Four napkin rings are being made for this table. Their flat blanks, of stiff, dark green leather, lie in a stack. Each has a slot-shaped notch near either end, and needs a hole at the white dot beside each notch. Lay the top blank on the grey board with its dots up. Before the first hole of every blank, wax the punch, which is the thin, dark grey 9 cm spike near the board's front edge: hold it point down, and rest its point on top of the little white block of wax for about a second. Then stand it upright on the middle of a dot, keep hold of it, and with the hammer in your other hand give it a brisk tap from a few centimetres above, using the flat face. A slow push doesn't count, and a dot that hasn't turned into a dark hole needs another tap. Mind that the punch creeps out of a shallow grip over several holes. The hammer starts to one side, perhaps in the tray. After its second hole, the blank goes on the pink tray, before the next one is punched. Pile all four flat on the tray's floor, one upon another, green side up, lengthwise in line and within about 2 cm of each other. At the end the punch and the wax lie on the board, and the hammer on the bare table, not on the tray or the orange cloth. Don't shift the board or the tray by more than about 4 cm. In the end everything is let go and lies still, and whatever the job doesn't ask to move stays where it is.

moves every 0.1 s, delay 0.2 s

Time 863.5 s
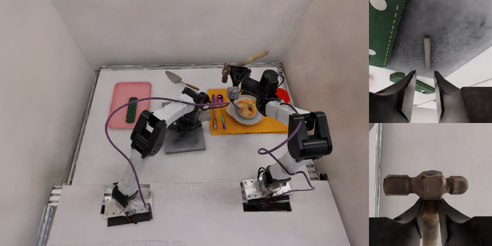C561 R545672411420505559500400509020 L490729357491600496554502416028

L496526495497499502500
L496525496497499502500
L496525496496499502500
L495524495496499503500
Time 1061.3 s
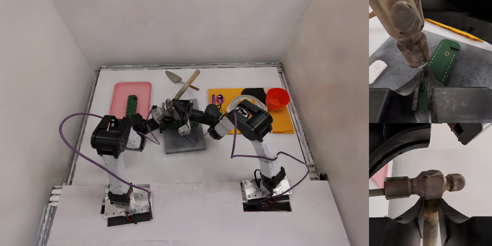C561 R479696382403488521511401492019 L483721377584509553553498415008

R501471497492499494490 L500492499
R501460498494499495490 L500492499
R501456499495500496490 L500492500
R500440499497499498490 L500477500
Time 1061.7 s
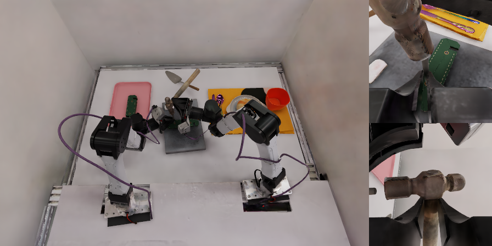C561 R479693383402497522503400500019 L483721377584510553553498415008

R499427499 L499462500
R499439499 L501461499
R500455498 L502467498
R501475497 L503482497
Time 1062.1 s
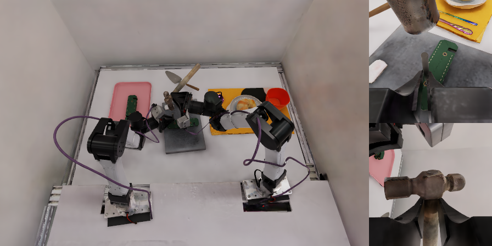C561 R479682383402500522500400503019 L483717376584511553554497416008

R501490498 L504491497
R501489498 L504490497
R501485498 L505488498
R501482498 L505487498
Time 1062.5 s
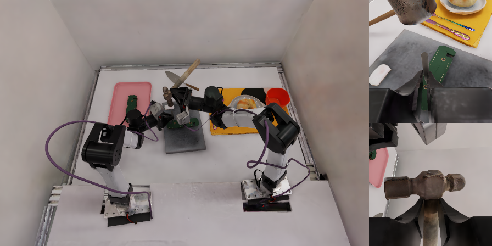C561 R479678383402501522499400504019 L482713376583512554555496416008

R501480498502500503490 L505488498
R501479498503500503490 L505488498502501498493
R500483499503500503490 L505489498
R500492500 L504492499
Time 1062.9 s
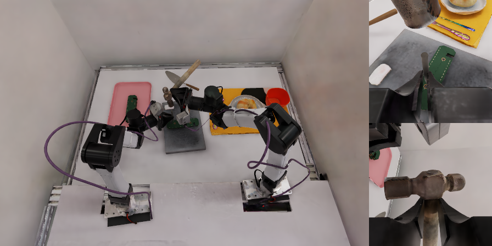C561 R479676383402502522499400505019 L482712376583512554555496416008

R499502500 L502496499
R499507500 L501498500
R499507500
R499507500
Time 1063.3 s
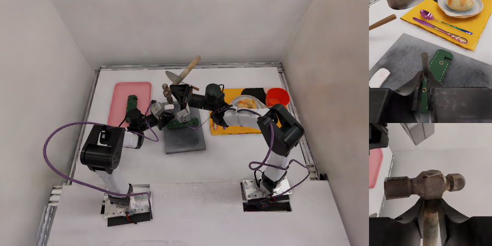C561 R479672383402499522502400502019 L483710375584511553554497416008

R500507501
R500507501
R500506501
R499506500
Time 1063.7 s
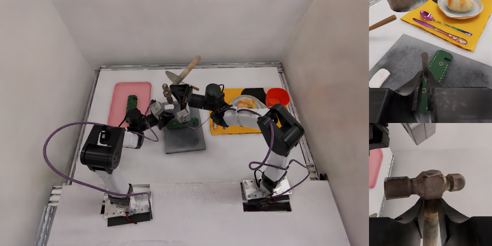C561 R479672383402499522502400502019 L483710375584510553554496416008

R500507500
R500507501
R500508501
R500508500
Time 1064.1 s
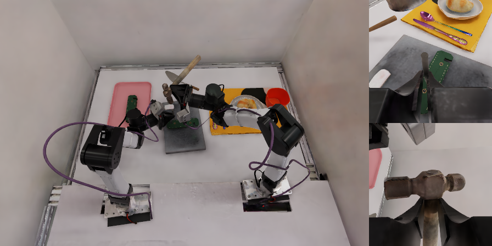C561 R479671383402498522502400501019 L483710375584510553554497416008

R499508500
R500508500
R500507500
R501505500
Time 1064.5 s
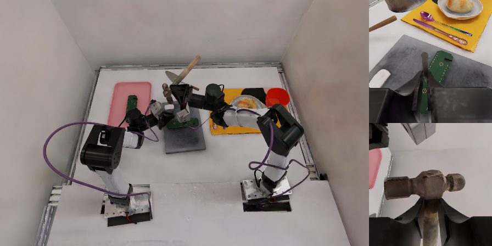C561 R479672383402498522502400501019 L483710375584510553554497416008

R500502500
hold
hold
hold
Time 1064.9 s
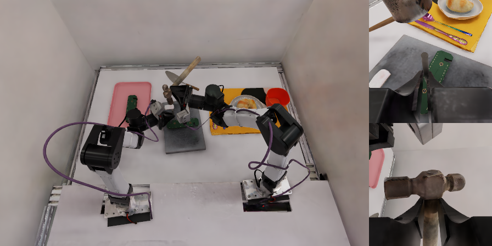C561 R479673383402499522501400502019 L483710375584510553554497416008

R505498498499501499490
R510497495499502498490
R521493488498506497490
R531485482498508496490
R539473479499511496490
R542464479500512497490
R541475481498514495490 L500498500
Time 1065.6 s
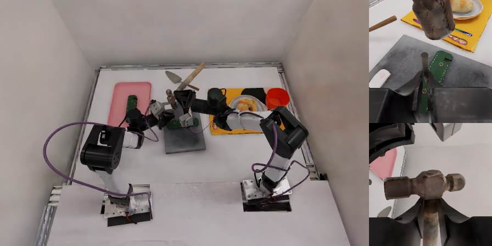C561 R484678379404507526495400509019 L483710375584510553554497416008

R540497482493515491490 L500495500
R537520483487515487490 L500488500
R536535484483515485490 L500481499500500501493
R537539484481516484490 L502483497497500506493
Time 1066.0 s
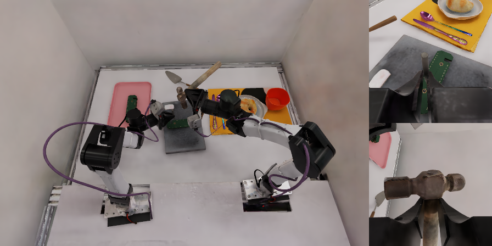C561 R496669374407509537494401509019 L483709375584510553554497416008

R538537483481516485490 L503488496494500511493
R539534482482517486490 L505499494490500517493
R539532481483516486490 L504511491486500521493
R540533481482517486490 L502521487483500525493
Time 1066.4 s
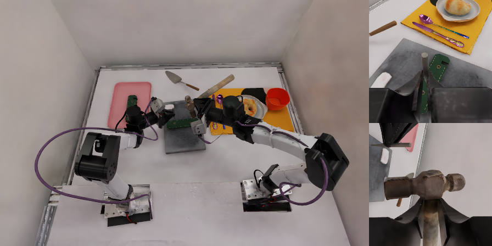C561 R506679369416528546483405527019 L485703374584514553554498416008

R541535481482517486490 L501526484481499527493
R542536480481517487490 L499526483481499528493
R543537479480516487490 L498524482481499528493
R543537478479516489490 L496521481482499528493
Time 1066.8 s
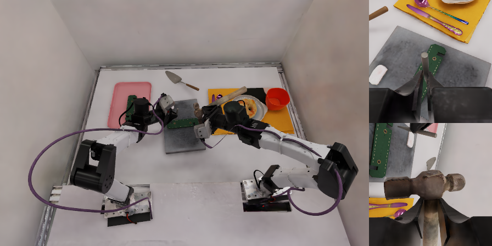C561 R516687363428546552477414545019 L488706371578539549554499416008

R543537477479516490490 L495521481482499528493
R544538476478516491490 L495523480482499528493
R545538476478516491490 L494526480480499529493
R545538475478516491490 L493528480480499529493
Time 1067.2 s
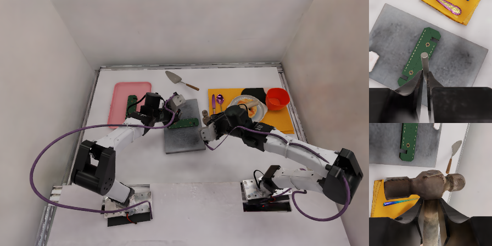C561 R525695359438559551477424560019 L490707368568559543554500416008

R546538475477517491490 L492526481480499529493
R547538475477517491490 L490526481481499529493
R547538474477517490490 L489525482481499529493
R545541473476517491490 L488525482481499528493
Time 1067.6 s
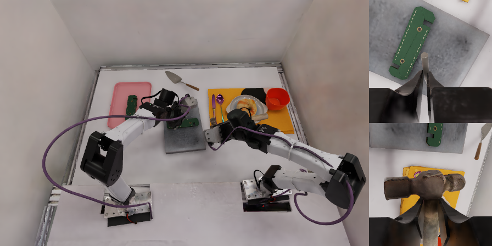C561 R534703353447571547482437575019 L491712364551580533554500416008

R543543471474516492490 L488523482481499528493
R539546472473517494490 L488522481481499528493
R534549472471516495490 L488521480481498529493
R529553471470515496490 L487520479481498529493
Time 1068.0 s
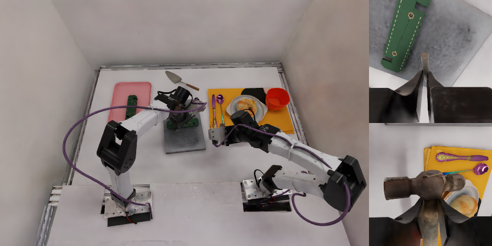C561 R545712350458580542493451587019 L492718362530593520553501415008

R526552470469514497490 L486518479481497528493
R520540472475511498490 L484513480484497522493
R515529476480509499490 L483512481487497519493
R510522478483507500490 L483513482488498516493
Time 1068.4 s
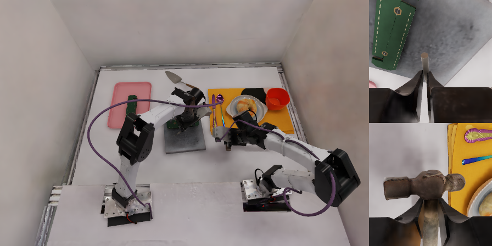C561 R553725347466589530507471595019 L493724360509599508552502415008

R509518480485505499490 L487516486490498513493
R510516479486503498490 L490519488492499509493
R509513477488501498490 L490516489493499507493
R509511477489501498490 L490513490495499506493
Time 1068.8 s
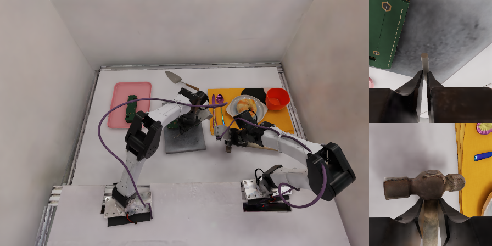C561 R554729346466591525513478597019 L492728358499600502553502415008

R509511477489501497490 L491514490495499505493
R510510478489501497490 L491517490495499505493
R509509479490501497490 L492518491495499505493
R509508481490501497490 L492515491495499505493
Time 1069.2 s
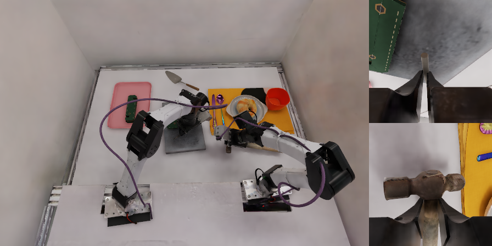C561 R554730346465591524514479597019 L491730357497600501553502415008

R509507483492500497490 L492516491495499505493
R507505488494500497490 L492516490494499505493
R505503492496500498490 L492514490494499505493
R502502496 L492512490494499505493
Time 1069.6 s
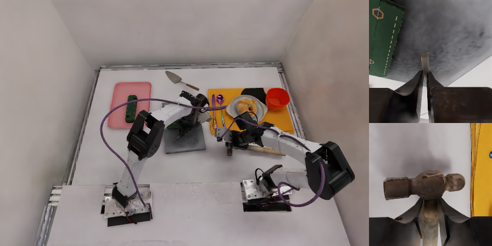C561 R555731342467592519514485598019 L491732358497600501553502415008

R501501498 L491510490495499505493
L491509490495499505493
L491508490495499504493
L493505492496499503493
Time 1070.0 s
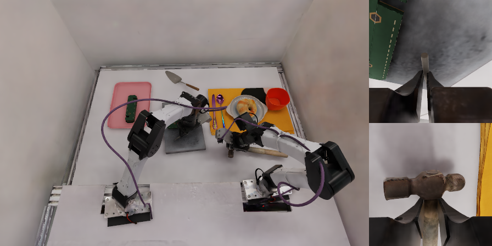C561 R556732341468593516514488598019 L491734357497600500553502415008

L495501494497500502493
L497498496
L498498498
L499499499
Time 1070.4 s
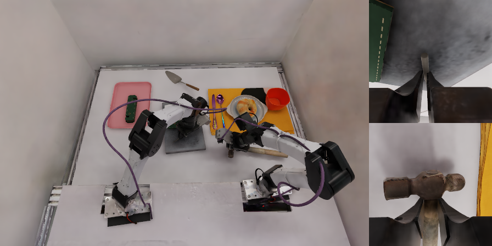C561 R556732340468593516514488598019 L490736355494600497554501416008

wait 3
R499505501 L499500500500500501493
R499511501 L499501500
R499516501
R499519502
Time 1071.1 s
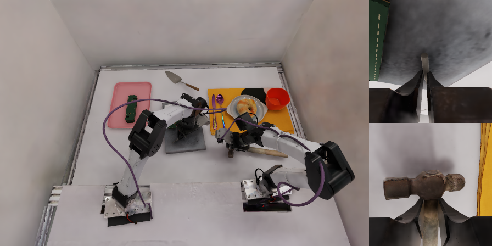C561 R556732340468593516514488598019 L489736355493600496554500416008

R498514504 L500501500500499501514
R496510506503500501490
R496506507503500501490 L500501499500499501509
R496505506503500501490
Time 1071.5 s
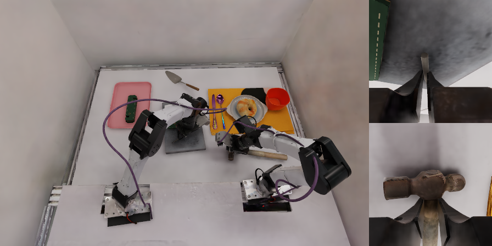C561 R557738339469594514514490598019 L489736355492600496554501416019

R497505506 L501502500
R497505506 L501501500
R497504505
R497504505
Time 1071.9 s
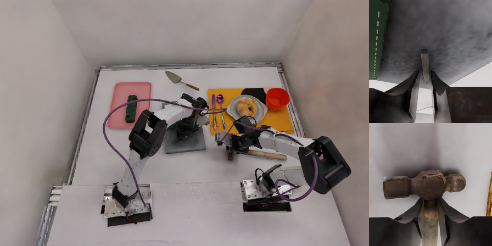C561 R557738339469594515514489598019 L488736354492600496554501416018

R497504505502500501525 L501499501501500499511
R498503504502500500525 L501499501501501499511
R498502504502500500523 L501499501500501499508
hold
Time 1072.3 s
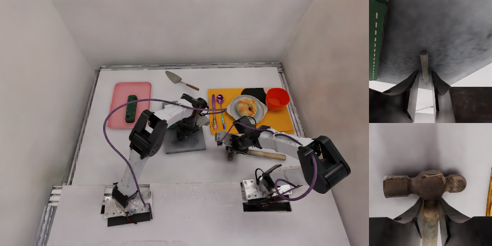C561 R556738340468594516514488598031 L489736354492600496554501416024

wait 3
R500481499 L501482501
R501461499 L501464501
R500457499 L501462503502502497507
R501460499 L501466505503504494507
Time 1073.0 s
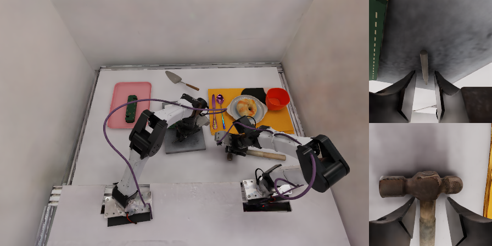C561 R556738341468593517514487598043 L489735354491600495554501416028

R507469492496500498500 L500473507504508489513
R513473486493500496500 L501474512505511484508
R518466488494500497500 L502480519506514479513
R522461493496500498500 L505484527508515475508
